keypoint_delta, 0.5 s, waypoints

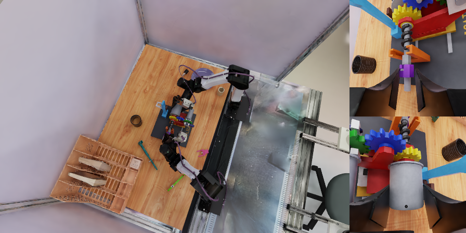R 15 1269 448, -48 45 -75, -86 -43 28, 60. L -38 1268 280, 2 40 91, 80 54 -25, 25. Camera 1349, 0 95 30, 100 0 0

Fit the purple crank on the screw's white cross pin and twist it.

R500500502464481511534516488 L498497502515505496496497503
